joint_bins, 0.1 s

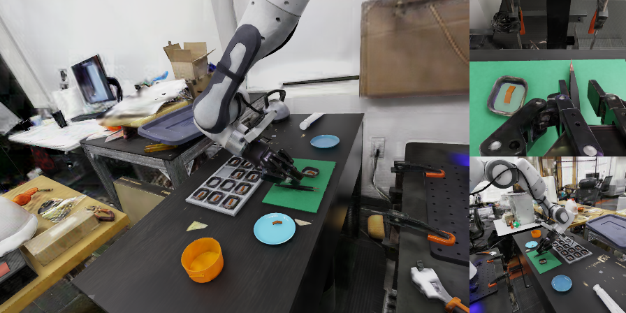R joints -8 53 9 -88 -7 87 4, 439 -4 38, -81 -1 -58, 0 100 -1, 28. Camera 225 530 450, 54 -70 -47, -84 -50 -22

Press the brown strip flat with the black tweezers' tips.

128 129 128 128 128 129 128 80
